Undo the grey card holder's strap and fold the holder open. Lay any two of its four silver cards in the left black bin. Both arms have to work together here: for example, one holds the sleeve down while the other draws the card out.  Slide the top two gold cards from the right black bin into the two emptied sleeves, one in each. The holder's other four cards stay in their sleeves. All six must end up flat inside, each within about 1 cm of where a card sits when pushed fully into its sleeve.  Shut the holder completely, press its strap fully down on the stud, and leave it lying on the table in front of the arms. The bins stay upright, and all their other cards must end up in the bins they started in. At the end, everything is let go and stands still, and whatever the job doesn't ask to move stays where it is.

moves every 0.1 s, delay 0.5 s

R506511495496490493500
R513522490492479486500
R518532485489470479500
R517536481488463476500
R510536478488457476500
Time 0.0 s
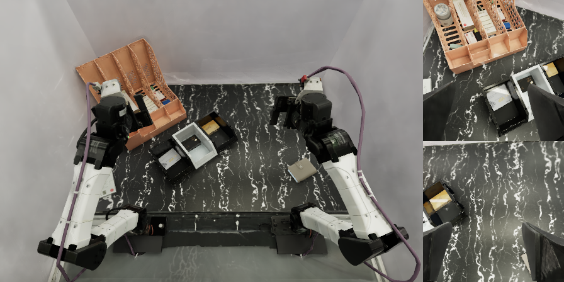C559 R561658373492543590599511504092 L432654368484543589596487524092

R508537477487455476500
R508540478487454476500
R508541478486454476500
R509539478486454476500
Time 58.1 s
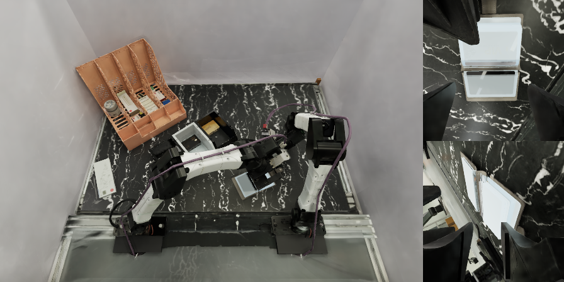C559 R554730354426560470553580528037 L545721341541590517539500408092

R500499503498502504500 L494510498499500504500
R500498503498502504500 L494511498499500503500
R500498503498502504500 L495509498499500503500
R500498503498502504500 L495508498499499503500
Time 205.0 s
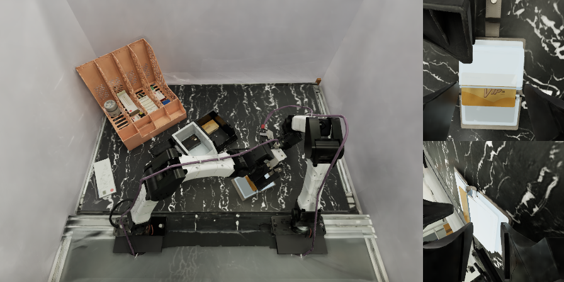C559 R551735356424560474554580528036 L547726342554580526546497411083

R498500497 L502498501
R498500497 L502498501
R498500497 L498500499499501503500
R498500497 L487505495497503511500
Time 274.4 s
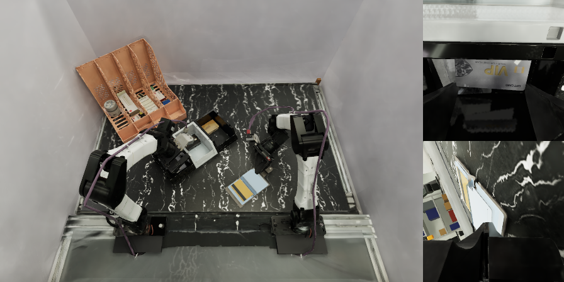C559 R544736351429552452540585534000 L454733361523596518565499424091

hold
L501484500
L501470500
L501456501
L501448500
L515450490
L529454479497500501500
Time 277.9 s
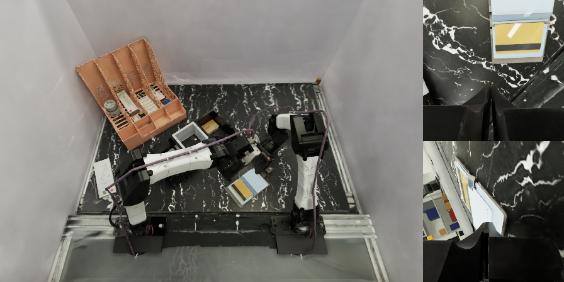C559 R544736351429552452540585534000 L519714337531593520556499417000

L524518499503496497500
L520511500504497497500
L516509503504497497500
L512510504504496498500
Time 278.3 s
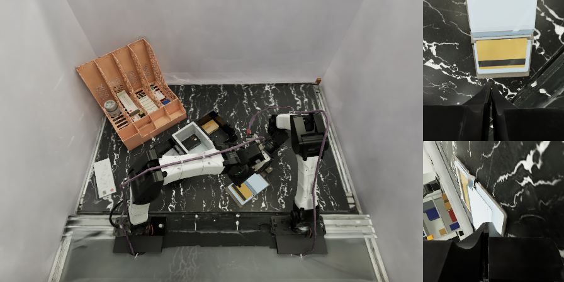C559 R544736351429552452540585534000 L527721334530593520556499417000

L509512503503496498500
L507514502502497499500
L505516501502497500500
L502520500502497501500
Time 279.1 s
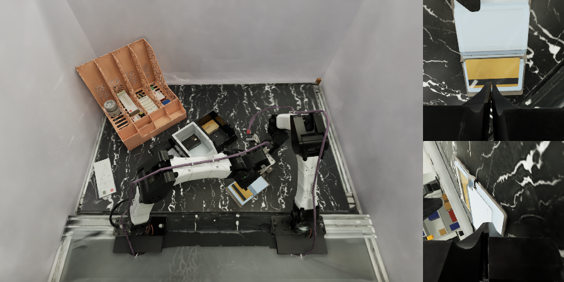C559 R544736351429552452540585534000 L532725334534591522557499418000

L501512499502497501500
L500512499501497502500
L500510499501498502500
L500507500
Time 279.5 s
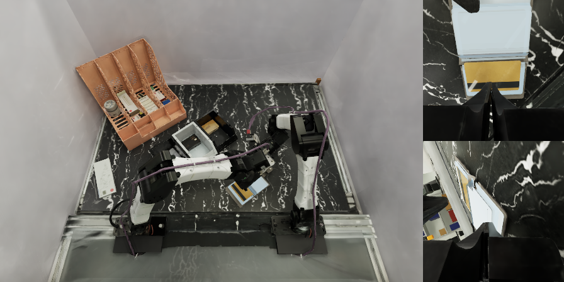C559 R544736351429552452540585534000 L532727334534592522557499418000

L500503501
hold
hold
hold
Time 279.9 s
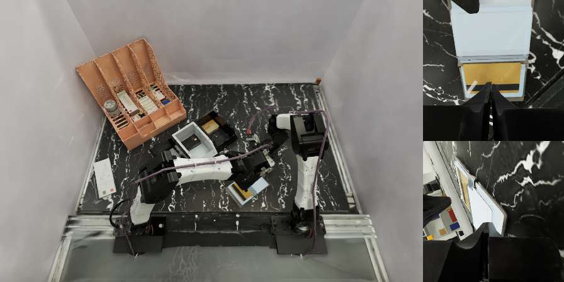C559 R544736351429552452540585534000 L532729334533592523558500419000

hold
hold
L500504499
L501509499
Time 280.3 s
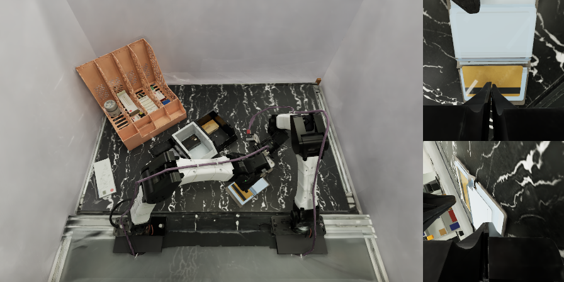C559 R544736351429552452540585534000 L532730334532592524559501419000

L502513500
L504515500
L504514500
L503510500
L502506500
L502504500
L501503499
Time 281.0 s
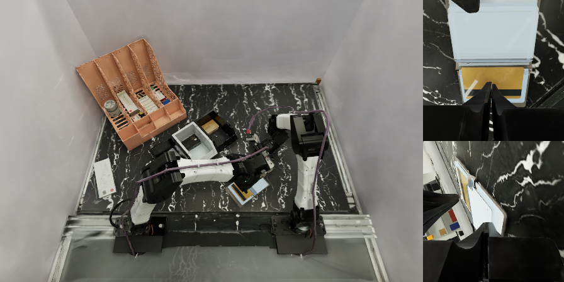C559 R544736351429552452540585534000 L532733334532592524559501419000

L500503499
L498502497
L495502495
L493502493
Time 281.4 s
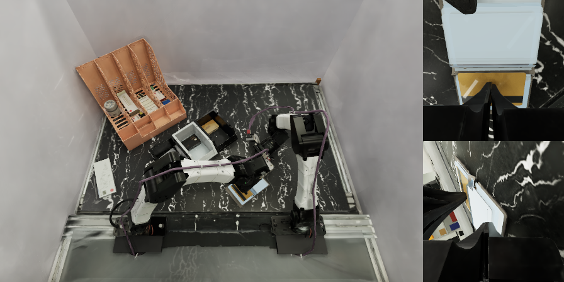C559 R544736351429552452540585534000 L533735334532592524559501419000

L490502492
L489502491
L487502490
L487502490497500503500
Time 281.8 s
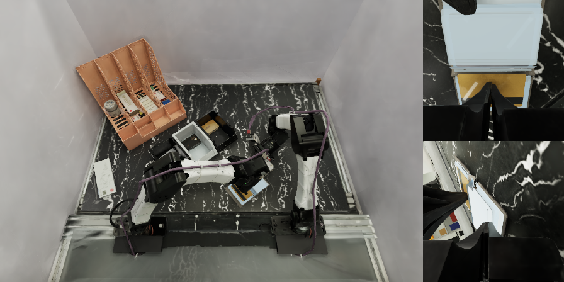C559 R544736351429552452540585534000 L533736334532591525559501419000

L487502490497500504500
L488498490497501504500
L488495491497501504500
L488495491497501504500
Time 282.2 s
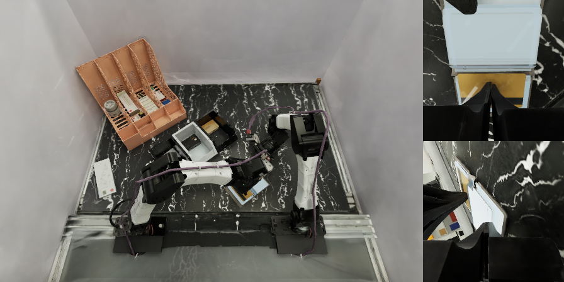C559 R544736351429552452540585534000 L532735334535590527559501419000

L488495491497501504500
L488495491497501504500
L489495492497501504500
L489495492497501503500
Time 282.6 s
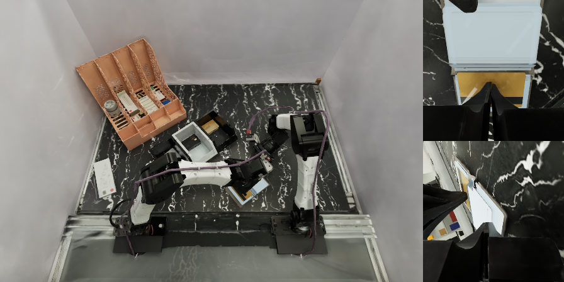C559 R544736351429552452540585534000 L532735334535590527560501420000

L491495493497501503500
L495495496
L500495499
L504495501
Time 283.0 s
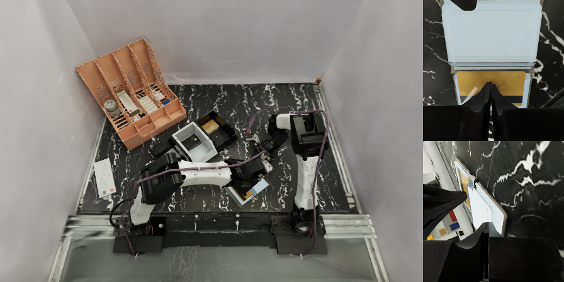C559 R544736351429552452540585534000 L531735333533591526559501419000

L506494502501500497500
L506495503501500497500
L506496503501499497500
L506497503501500497500
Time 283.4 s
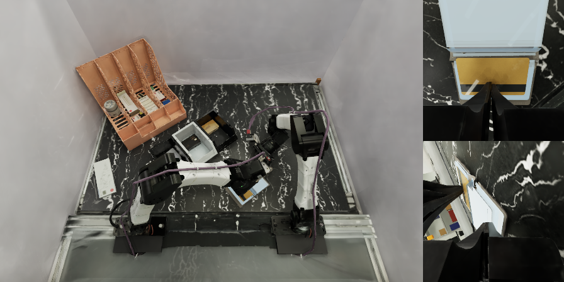C559 R544736351429552452540585534000 L528736331529593523559502419000

L505498503
L505498503
L504498502
L503499501
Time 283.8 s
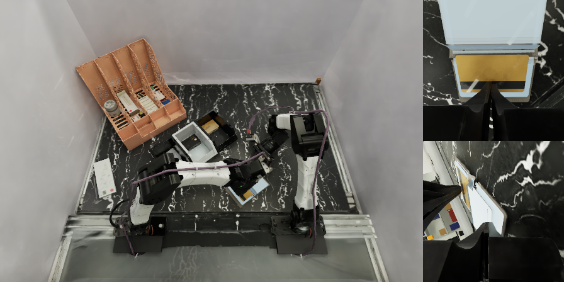C559 R544736351429552452540585534000 L528735331530593523559501419000

hold
hold
hold
hold
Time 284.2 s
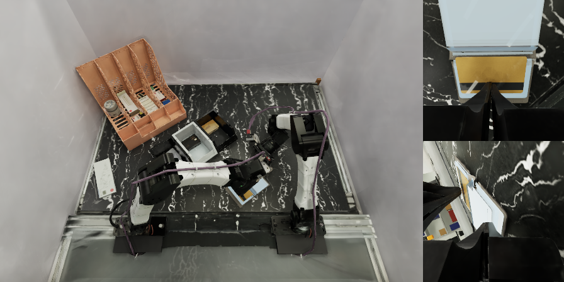C559 R544736351429552452540585534000 L529734331532592524559501419000

hold
L500504500
L501506501
L501507501
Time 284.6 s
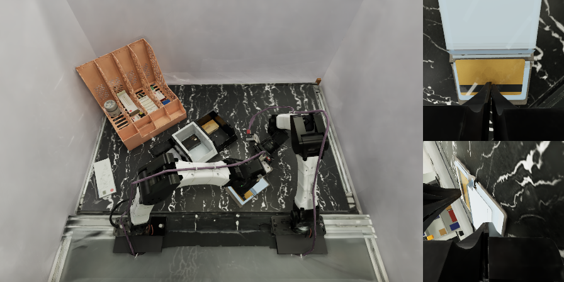C559 R544736351429552452540585534000 L529734331533591524559500419000

L500508501
L499509500
L498510500
L497511499
L497511499
L496511499500500503500
L496511499500500503500
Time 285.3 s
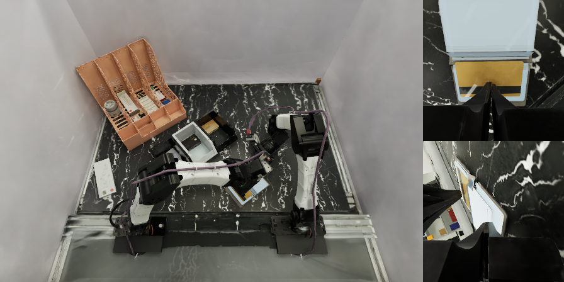C559 R544736351429552452540585534000 L530734332534591524559500419000

L496511499499500503500
L496511499499499503500
L497509500499500503500
L497509499
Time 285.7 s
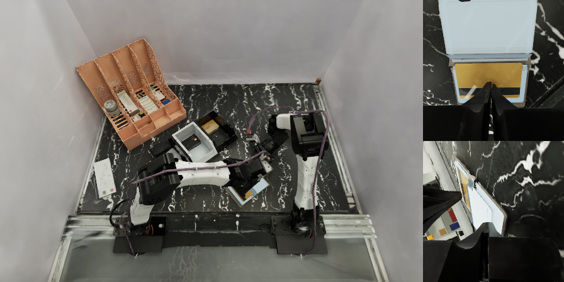C559 R544736351429552452540585534000 L531734332535590525559500419000

L497508500
L498505499
L498503499
L498503499
L498503500
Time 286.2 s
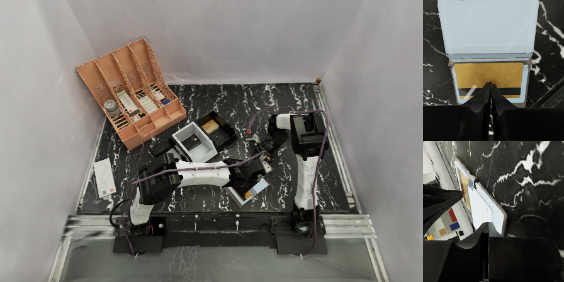C559 R544736351429552452540585534000 L530735331534591524559500419000

L498503500
L498503500
L499503499
L499503499
L498503499
L498502500
L498502500
L496502498
L495502496
L492502495
L490502494
L487502493
L485502491
L485503491
L485503491499500503500
L485503491499500504500
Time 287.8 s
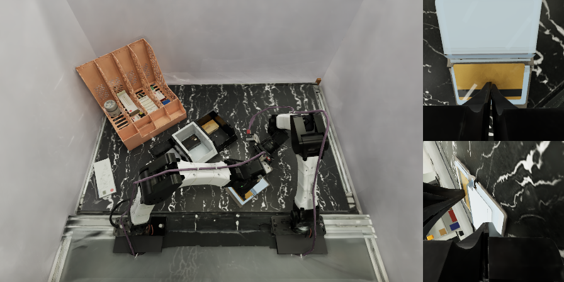C559 R544736351429552452540585534000 L530736331534591524559500419000

L485503492499499504500
L485503492498499504500
L485503492498499504500
L485503492498499504500
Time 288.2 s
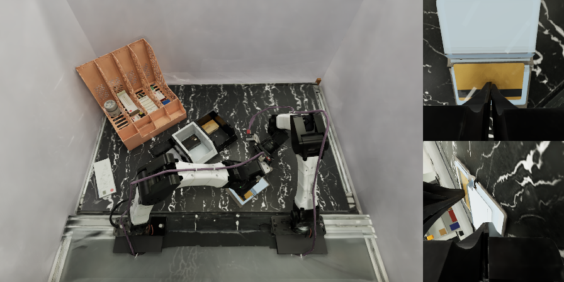C559 R544736351429552452540585534000 L530735331536590526559500419000

L485503492498499505500
L485503492498499505500
L485503492498499505500
L485503491498500504500
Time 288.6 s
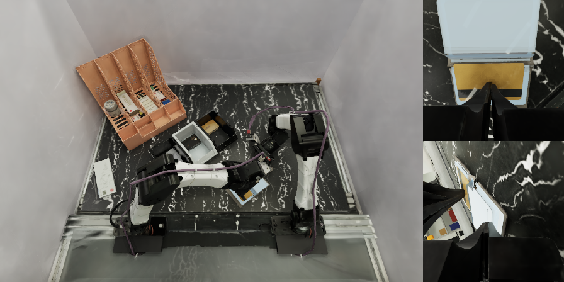C559 R544736351429552452540585534000 L530735331536590526559500419000

L485503491497500504500
L485503491497500504500
L485503492498499505500
L485503492498499505500
L486502492498499505500
L486502492498500505500
L486501492497500505500
L486501492497500505500
L486501492498499505500
L486500492498499505500
L486500492498499505500
L486500492497500505500
L486500492497500505500
L486499492497500504500
L486499492498499505500
L486498492498499505500
L486498492498499505500
L486497492498499504500
L486497492497500504500
L487495492497500504500
L486493492498499504500
L486493493498499504500
L487493493498499504500
L487493493498499504500
L487493493498499504500
L487493493498499504500
L487493493498500504500
L488493493498500504500
L492493495
L497493498
L503493500
L507493502501500496500
L509493503501500495500
L510493503501500495500
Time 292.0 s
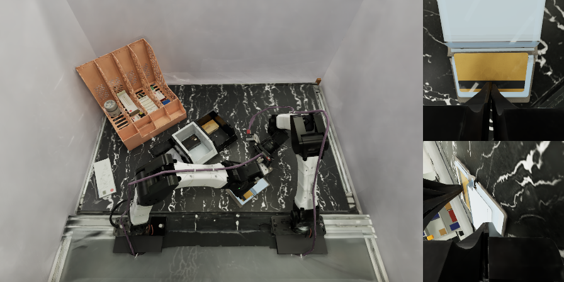C559 R544736351429552452540585534000 L526736329530592524559502419000

L509493503501500495500
L509494503501500495500
L509494504502500495500
L507496503501500496500
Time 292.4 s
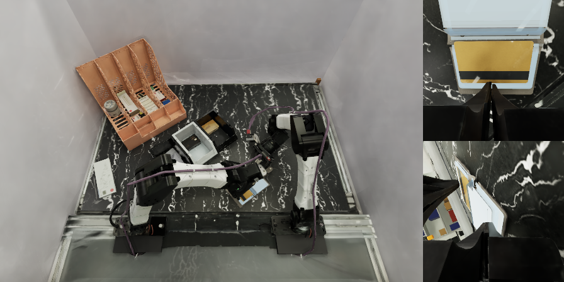C559 R544736351429552452540585534000 L524736329528593523559503419000

L505499503
L502500502
hold
hold
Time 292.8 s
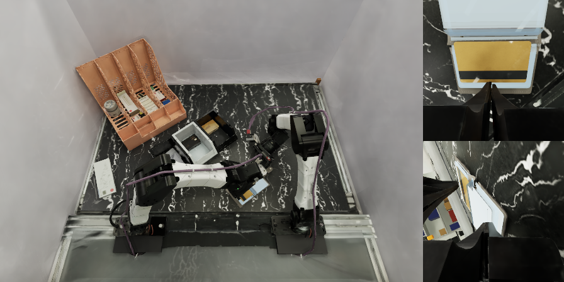C559 R544736351429552452540585534000 L525734329530592524559502419000

hold
L499502499
L499502500
L499502500
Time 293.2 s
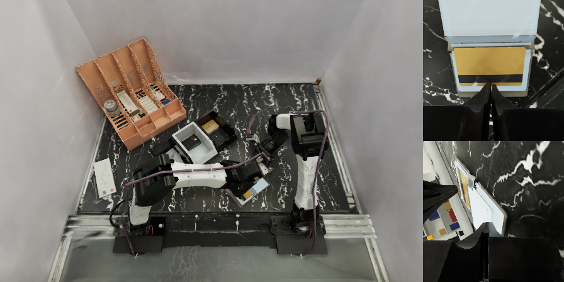C559 R544736351429552452540585534000 L527734329533591524559500419000

hold
L499502500
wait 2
L503497502500499501540
L507493506500499500540
L512492509500498500540
L516493513499498500540
L511499511499498502540
L506507511498498504537
L503510509498498505515
L505508509498499504508
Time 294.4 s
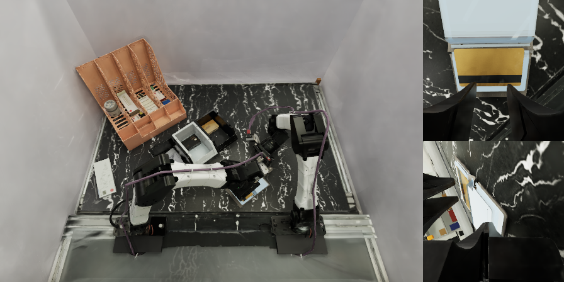C559 R544736351429552452540585534000 L529731330534591525559500419042

L504506508498499503500
L503507508498499503500
L503508508498499503500
L504510508499499503500
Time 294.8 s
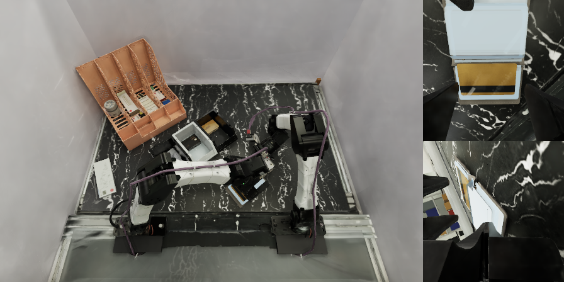C559 R544736351429552452540585534000 L533730332535590525559499420091

L503510507499499503500
L501510506499499503500
L502509506499499503500
L501508505499499503500
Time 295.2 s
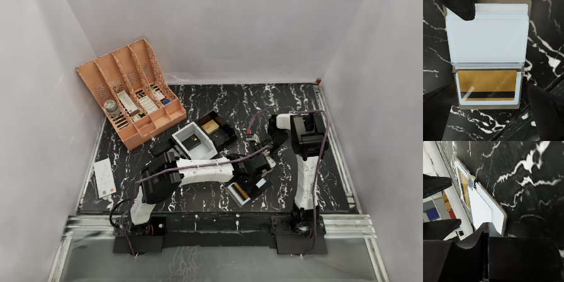C559 R544736351429552452540585534000 L535730334535590525560498420092

L501507505
L499506504
L499506504
L499506504
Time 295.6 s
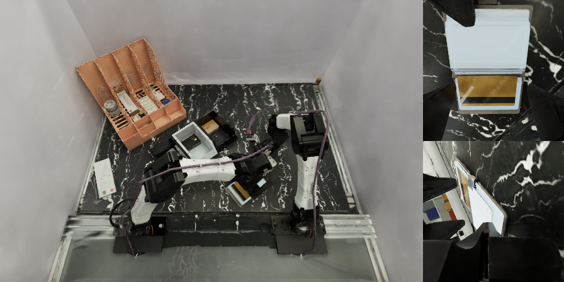C559 R544736351429552452540585534000 L536731335535591524560498420092

L498506504499499503500
L498506503
L497504502
L498501500
hold
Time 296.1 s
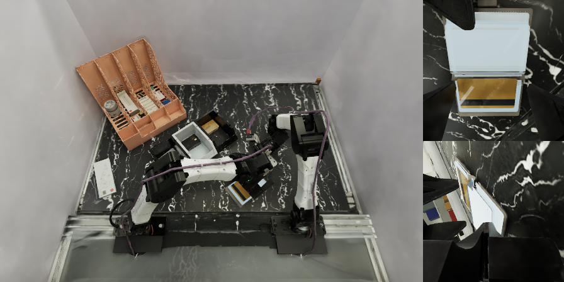C559 R544736351429552452540585534000 L537732335535591524561498420092

hold
hold
hold
hold
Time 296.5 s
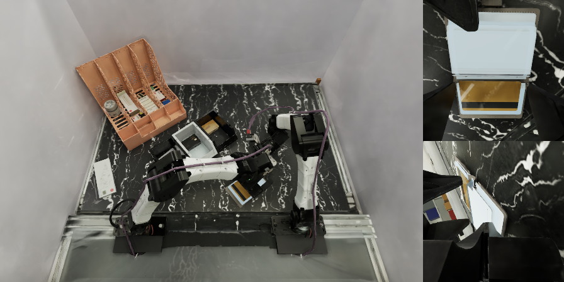C559 R544736351429552452540585534000 L536733336532592524561499421092

L500501500
L500503501
L499504501
L499505501
L499507501
L499508501
L499509501
L498511501
L498512501
L497513500
L496513500
L496512500
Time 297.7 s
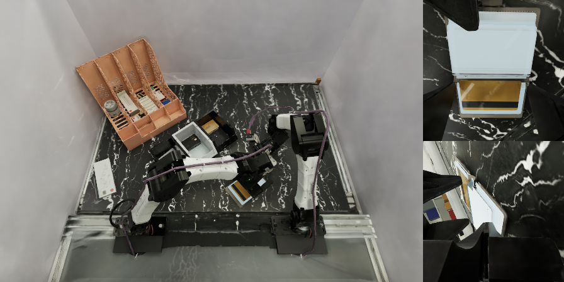C559 R544736351429552452540585534000 L536733336532592524561499421092

L496511500
L497511500
L496510500
L497509500
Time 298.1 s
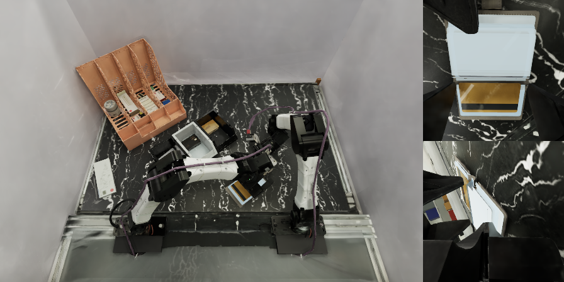C559 R544736351429552452540585534000 L536734336533591524561499421092

L498505500
hold
hold
hold
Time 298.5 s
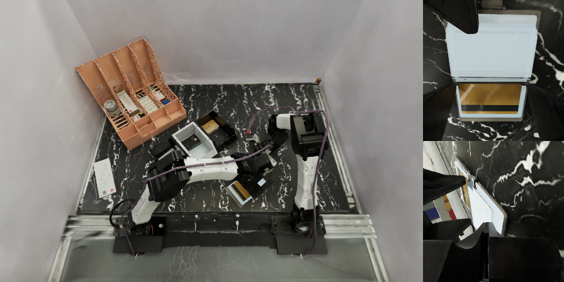C559 R544736351429552452540585534000 L536735336532592524561499421092

hold
L498501499
hold
hold
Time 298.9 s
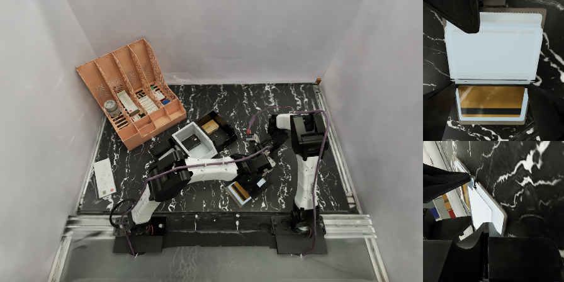C559 R544736351429552452540585534000 L536736336533591524561499421092

L498501499
L498500499
L498500499
L498500498
L498501498
L498500498500500500495
L498500498500500500495
L498500498499500500493
L499500497499500500493
L498500497499500501495
L497500498499500501495
L497500498499500501495
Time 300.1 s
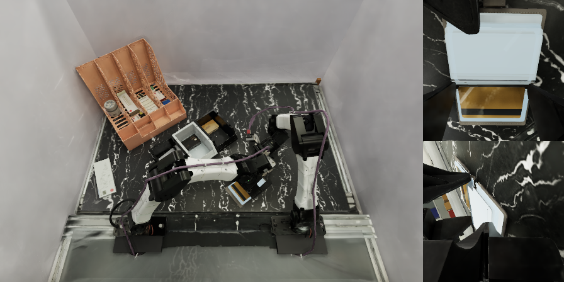C559 R544736351429552452540585534000 L536737337533591525561499421088

L497500498499500501495
L497500498499500501506
L497500498
L497500498
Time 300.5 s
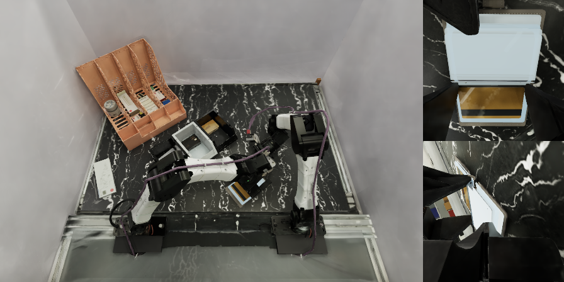C559 R544736351429552452540585534000 L536737337534591524561499421084

L497500498
L498500498
L498500499
L498500499
hold
L499499499
L499498499
L499496499
L499495499
L500494499
L500493500
L501493500
L501493501
L501493501
